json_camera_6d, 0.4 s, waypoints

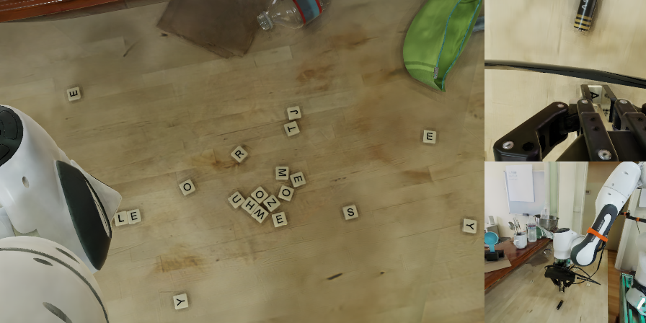R -223 86 880, 2 31 95, -32 -90 30, 17. Camera 893, 0 -28 -96
{"arm": {"position": [-0.223, 0.086, 0.880], "rotation": [-0.948, 0.308, -0.085, -0.319, -0.900, 0.298], "gripper": 0.017}}

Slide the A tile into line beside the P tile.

{"arm": {"position": [-0.222, 0.088, 0.883], "rotation": [-0.974, 0.219, -0.063, -0.228, -0.932, 0.282], "gripper": 0.000}}
